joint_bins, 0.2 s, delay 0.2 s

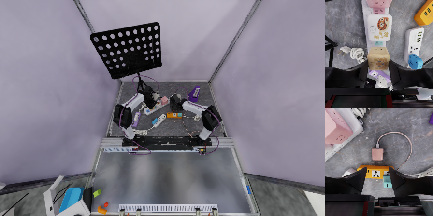R joints 38 100 67 -33 18 35, 314 -96 73, 49 0 -87, 0 -100 0, 74. L joints -22 101 78 -50 11 33, 335 157 105, 20 -29 -94, -84 -55 0, 58. Camera -151 35 941, 48 0 -88, 0 -100 -1

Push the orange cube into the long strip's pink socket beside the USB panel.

128 128 128 128 128 128 209 128 128 128 128 128 128 124
